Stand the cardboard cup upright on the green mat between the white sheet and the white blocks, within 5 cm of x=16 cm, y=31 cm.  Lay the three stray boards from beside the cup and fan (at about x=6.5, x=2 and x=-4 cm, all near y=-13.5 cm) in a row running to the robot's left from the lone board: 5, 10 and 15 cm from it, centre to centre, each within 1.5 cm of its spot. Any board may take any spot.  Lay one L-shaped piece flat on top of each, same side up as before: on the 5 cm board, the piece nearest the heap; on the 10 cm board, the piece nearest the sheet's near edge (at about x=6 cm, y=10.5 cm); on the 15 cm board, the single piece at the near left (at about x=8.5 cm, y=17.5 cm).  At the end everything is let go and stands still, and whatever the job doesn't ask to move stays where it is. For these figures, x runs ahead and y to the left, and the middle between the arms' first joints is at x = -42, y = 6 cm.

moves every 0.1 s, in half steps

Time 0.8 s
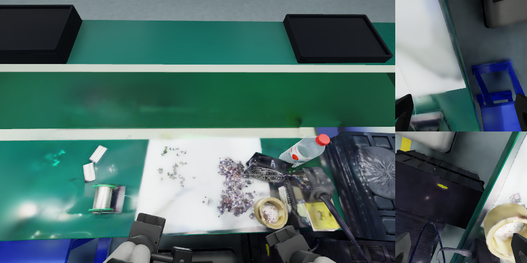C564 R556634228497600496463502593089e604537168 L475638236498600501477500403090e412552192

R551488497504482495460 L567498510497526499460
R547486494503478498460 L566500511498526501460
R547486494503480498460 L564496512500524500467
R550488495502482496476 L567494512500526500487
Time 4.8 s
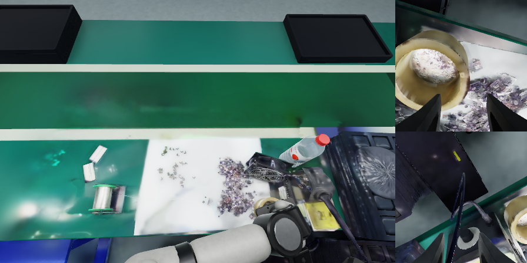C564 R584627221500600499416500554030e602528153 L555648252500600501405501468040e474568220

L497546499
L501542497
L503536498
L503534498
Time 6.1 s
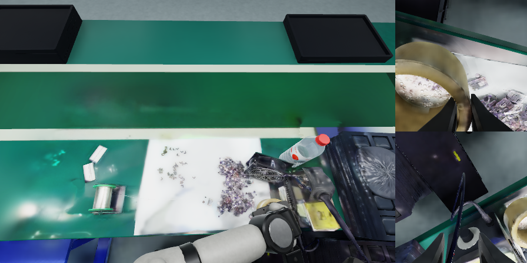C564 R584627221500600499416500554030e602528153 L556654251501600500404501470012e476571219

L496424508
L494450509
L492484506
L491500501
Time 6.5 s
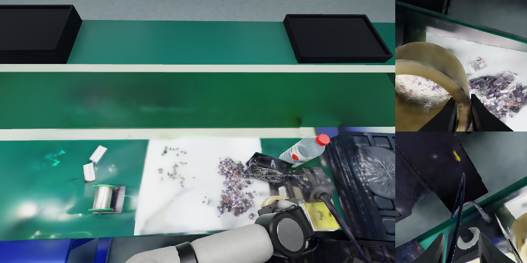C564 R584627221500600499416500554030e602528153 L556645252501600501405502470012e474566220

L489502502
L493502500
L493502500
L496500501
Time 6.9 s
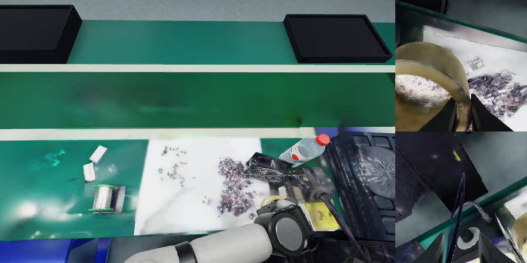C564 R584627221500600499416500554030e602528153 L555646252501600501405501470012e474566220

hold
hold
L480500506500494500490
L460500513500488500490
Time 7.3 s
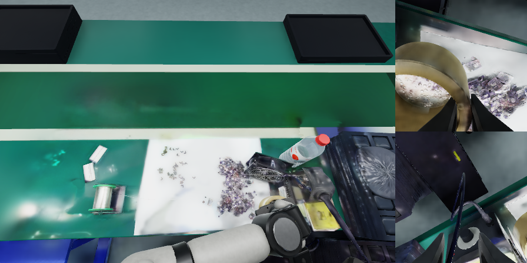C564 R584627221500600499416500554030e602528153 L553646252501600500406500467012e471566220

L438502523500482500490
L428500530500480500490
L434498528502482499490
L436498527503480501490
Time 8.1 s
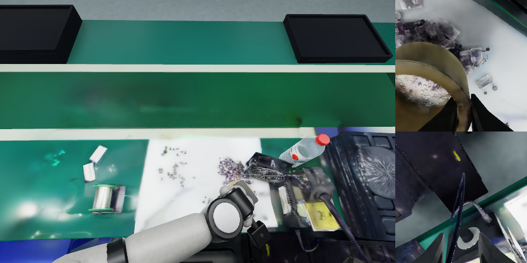C564 R584627221500600499416500554030e602528153 L528646261499600499417499444012e453563220

L449494521503484498490
L433496529502480499490
L452498526502486499490
L457496522503486498490
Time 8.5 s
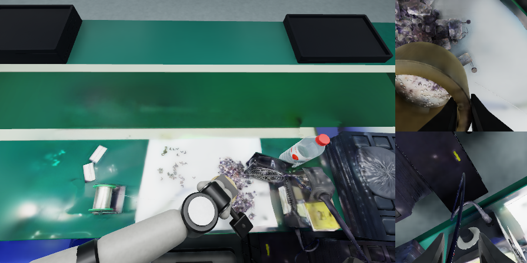C564 R584627221500600499416500554030e602528153 L516647264499600499424498435012e446561218

L455492523503484498490
L434492531503480498490
L453492527503484498490
R488502508500498500500 L455492526503484498490
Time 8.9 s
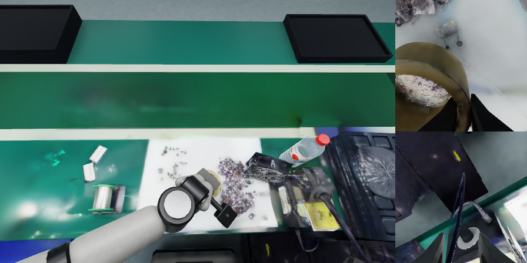C564 R584627221500600499416500554030e602528153 L505647267499600498433498426012e440560215

R477504516500494500500 L454492524503484498490
R470506523500492500500 L434492531504480499490
R477504516500494500500 L451496524504486499490
R466508521498490501500 L457494525503486498490
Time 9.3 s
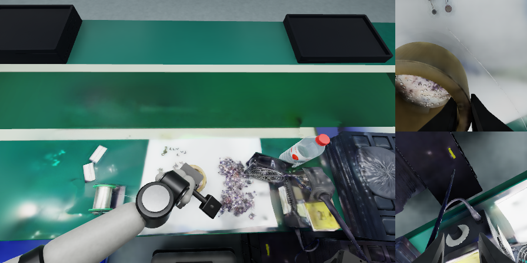C564 R580627225500600500414500550030e603529157 L494647271499600499441498419012e435559213

R449512532497486499500 L450492530503482498490
R433514541498484501500 L433494534503478498490
R458510524498490501500 L447498525503484501490
R461510524497490499500 L453498523502486499490
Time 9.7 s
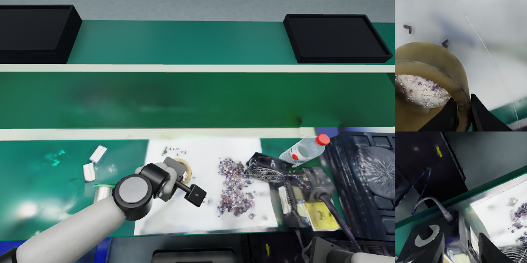C564 R571628231500600500409500542030e604533165 L483646275499600499451499413012e431558211

R453512534499486498500 L449498525503484498490
R432514542498482501500 L431496530503478498490
R452512526498488501500 L445500523502484499490
R455512526497490499500 L451500521502486499490
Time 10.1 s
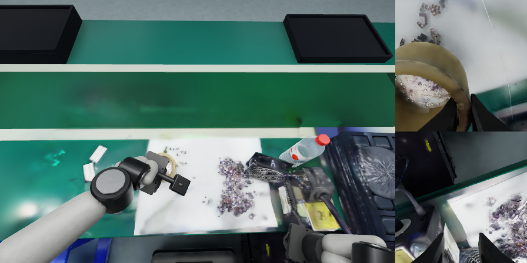C564 R562630237499600500406499534030e604538173 L472645279499600499461499408012e428557209

R451514534499488498500 L448500523502484499490
R430514543498482501500 L434498528502480499490
R451512524498488501500 L447500522503484501490
R462520519498490501500 L452500518502486499490
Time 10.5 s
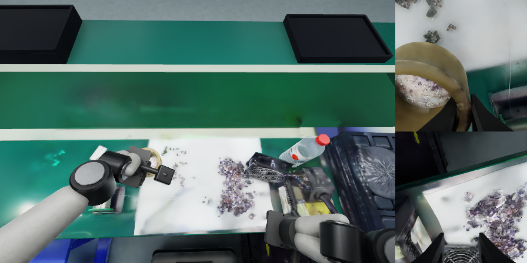C564 R552632245500600500403500526030e602544184 L461645283499600499473499404012e426557208

R463530520497490499500 L450500522502484499490
R453536527497488499500 L433498529503480501490
R465526512497490499500 L449500518502486499490e488512493
R485528503 L454508517502484499490e491518497
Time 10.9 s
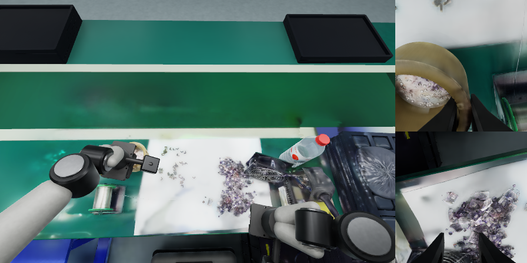C564 R546637249499600499402500520030e600550191 L450645287500600500485500401012e424559207

R497534499 L448518516500482500490
R499536498 L444520517500480500490
R492520496 L465530512500490500490
R493508497 L490536510
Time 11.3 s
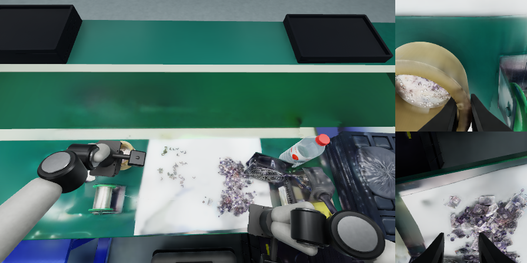C564 R546641249501600499402501520030e599552192 L440650289499600499496499400012e424562208

R496504501 L502540506
R496504501 L506532508
R494504499 L501522512
R494504499 L502510511
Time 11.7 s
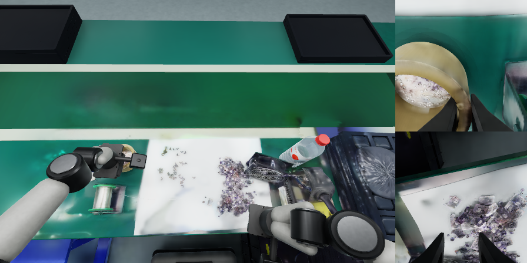C564 R546641249501600499402501520030e599552192 L439655289500600498495498400012e426566209

R496504501 L506510508
L507510510
L506512508
L506512508
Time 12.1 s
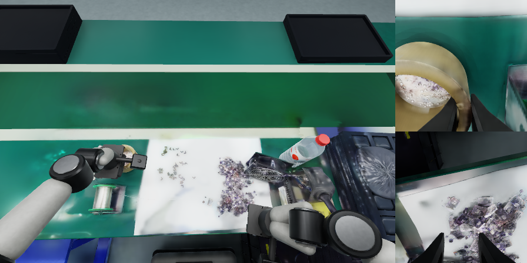C564 R546642249500600499402501520030e599553192 L439658289500600498495498400012e426567209

L506510508
L507510507
L507508507
L506504508
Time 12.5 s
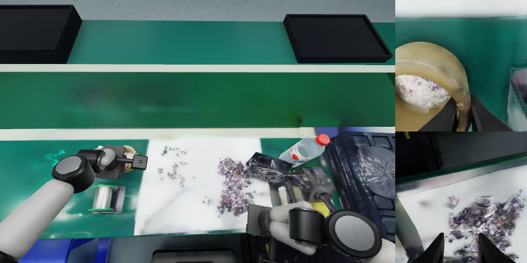C564 R546642249500600499402501520030e599553192 L439659289500600499495499400012e427568209

L506502508
L506502508
L506502505
L506504505
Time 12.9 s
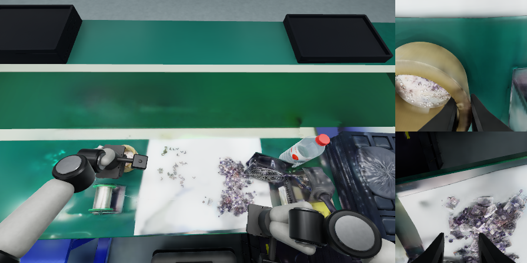C564 R546642249500600499402501520030e599553192 L439659290500600499495499400012e427568210

L505502504
L507502503
L504502502
L504502502
hold
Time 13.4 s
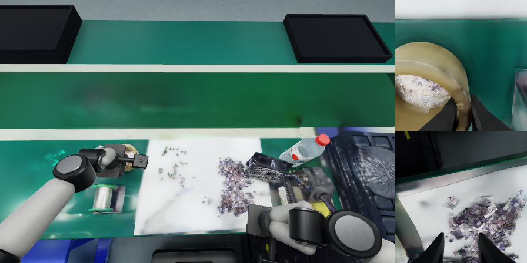C564 R546642249500600499402501520030e599553192 L440659291500600500495500400012e427568210

hold
hold
R504510502500516500500 L502502499500500500522
R508520504500532500500 L502502499500500500522
R510526500498538501500 L502502499500500500517
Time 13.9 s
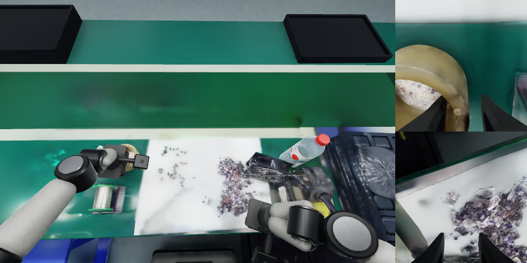C564 R547644251500600501406500535030e599554192 L440660290500600500495500400031e427569210

R509528496497538499500
R511524498497538499500 L497496502
R508522497498536501500 L497496502
R509524496497538499500 L496482501
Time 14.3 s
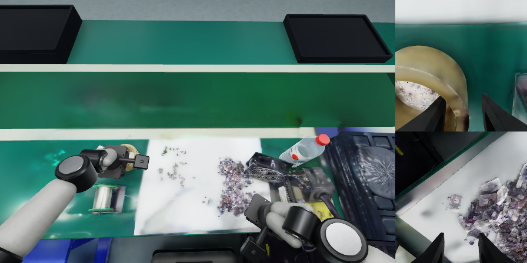C564 R548649253500600501420500559030e600556191 L440660290500600500494500400032e427568210

R508524494497538499500 L497470499
R504524495498524501500 L496454501
R499524496498510501500 L493452500
R501522494498506501500 L491458497
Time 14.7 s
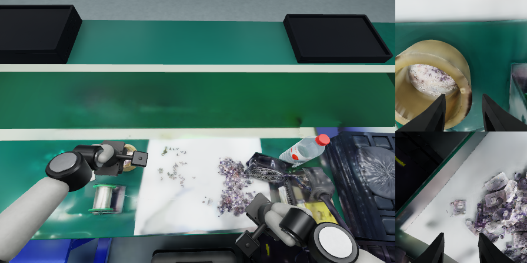C564 R550653253500600500429500571030e600558191 L441653291501600502494502400032e426565209

R501516497 L494474495
R501516497 L493482493496498501494
R499516498 L494484492496498501494
R498516497 L494482495
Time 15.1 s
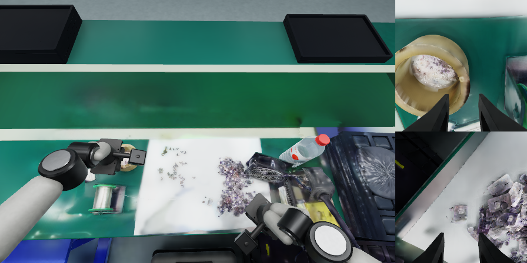C564 R550656253500600500431500572030e600560192 L440649291500600501494501400026e425562208

R498514497 L495482496
R498512497 L497484495
R499512496 L497486495
R501512497 L497488495
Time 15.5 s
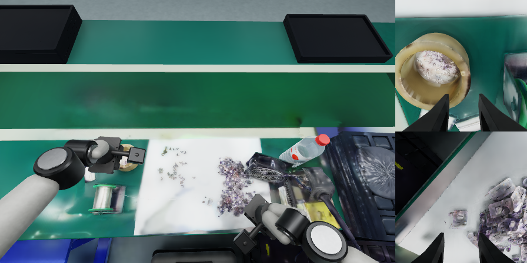C564 R550658253500600500431500572030e599561193 L441646291500600501494501400026e424561208

R501512497 L495488493
R499508498 L495490493
R498504497 L494494495
L495498493
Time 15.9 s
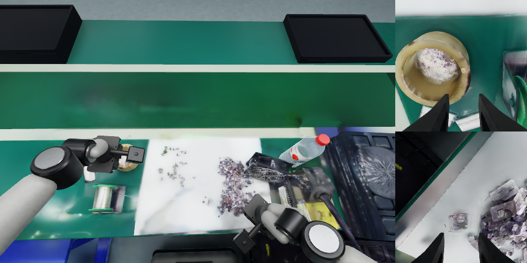C564 R550660253500600500431500572030e599562193 L440644291500600501494501400026e424560208

L495500493
L495500493
L495500493
L498498497
hold
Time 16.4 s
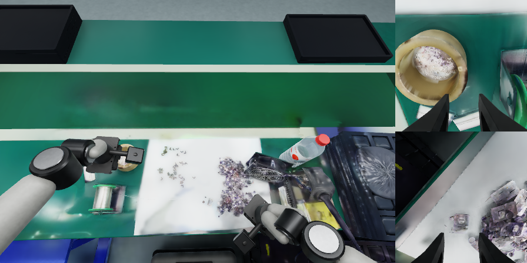C564 R550660252500600500431500572030e599562193 L440644291500600500495500400026e424560207

hold
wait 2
R500504500
R499508498
R499512498
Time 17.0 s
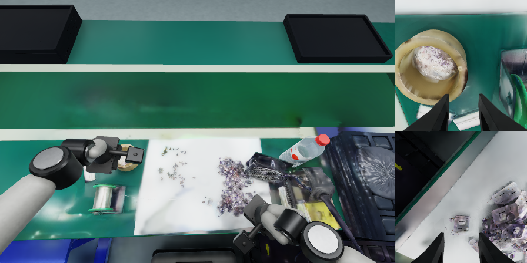C564 R550661252500600500431500572030e599563193 L440644291500600500495500400026e424560207

R497514499
R497512499
R497512499
R500508500
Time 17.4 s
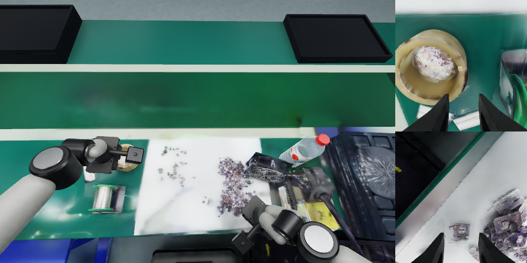C564 R549663252500600500430500572030e599564193 L440644291500600500495500400026e424560207

R501510502
R501510502
R500512500
R498510501
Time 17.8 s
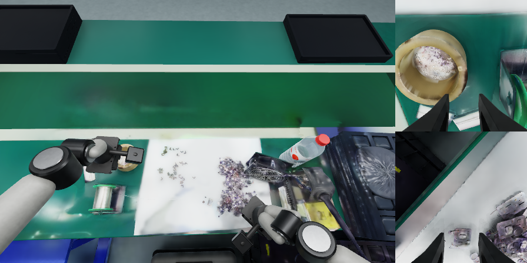C564 R549665252500600500431500572030e599565194 L440644291500600500495500400026e424560207

R498508501
R498506501
R501506502
R501506502
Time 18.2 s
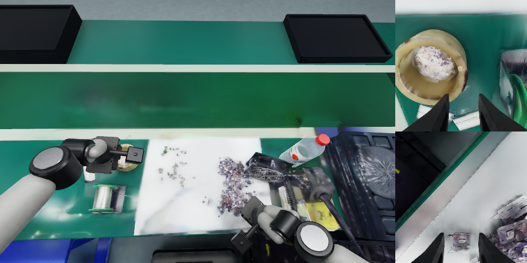C564 R549666252500600500430500572030e598566194 L440644291500600500495500400026e424560207

R500506500
R498504501
R500506500
R499506498
R499508498
R499508498
R500500500
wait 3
R500500500500500500495
R500500500500500500495
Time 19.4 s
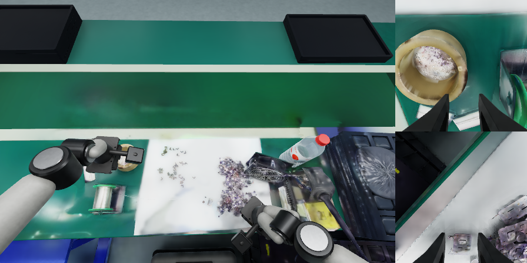C564 R549666252500600500430500572027e598566194 L440644291500600500495500400026e424560207

R500502500500500500492
R502500499500500500492
R500500500500500500492
R502502499499500498492
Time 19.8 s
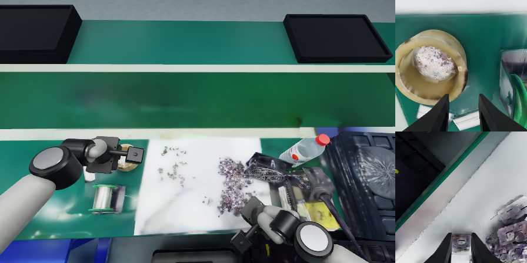C564 R549666252499600500430500572015e598566194 L440644291500600500495500400026e424560207

R502500499499500498492
R502500499500500500495
hold
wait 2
R499496498500500500495
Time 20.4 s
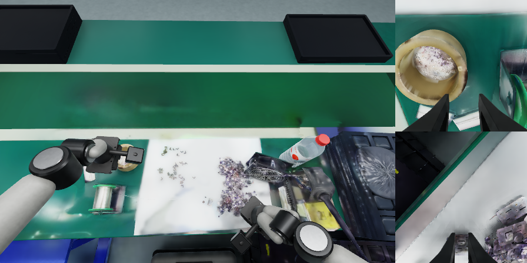C564 R549666252499600500430499572011e598566194 L440644291500600500495500400026e424560207

R499492498500500500506
R500486500
R502480499
R502466503
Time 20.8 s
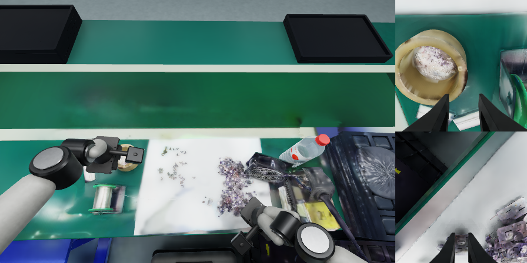C564 R549664251499600500430500572011e599565193 L440644291500600500495500400026e424560207

R503458505
R503472505
R502488503
R501494502
